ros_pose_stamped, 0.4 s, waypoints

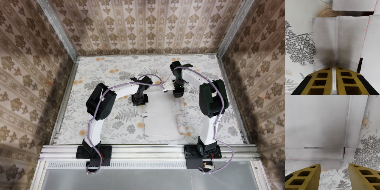R 362 -189 63, 5 1 -100, 99 10 5, 39. L 299 39 14, 1 -7 -100, 8 -99 7, 0. Camera -169 0 946, 50 3 -86, 0 -100 -3
right_pose: {position: {x: 0.3617, y: -0.1887, z: 0.0628}, orientation: {x: 0.672, y: 0.740, z: 0.022, w: 0.013}}
right_gripper: {position: 0.0389}
left_pose: {position: {x: 0.2992, y: 0.0389, z: 0.0139}, orientation: {x: 0.999, y: 0.040, z: 0.002, w: 0.035}}
left_gripper: {position: 0.0000}

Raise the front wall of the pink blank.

right_pose: {position: {x: 0.3845, y: -0.1461, z: 0.0534}, orientation: {x: 0.682, y: 0.731, z: -0.001, w: -0.004}}
right_gripper: {position: 0.0396}
